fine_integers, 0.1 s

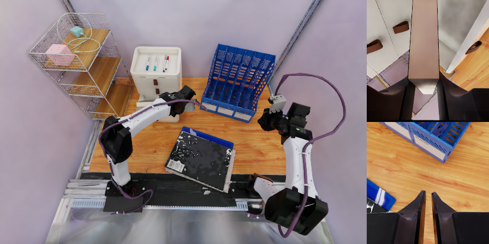R 294 -348 195, 79 21 -58, 25 -97 0, 9. L 402 123 183, 67 22 -71, -72 -4 -69, 24. Camera -114 11 860, 51 2 -86, 2 -100 -1
29370,-34849,19521,-26695,-3440,-13739,892,40156,12330,18256,-18197,15906,-5082,2396

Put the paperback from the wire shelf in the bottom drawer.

29366,-34868,19542,-26703,-3438,-13724,840,41080,13644,20442,-17070,15194,-4653,0
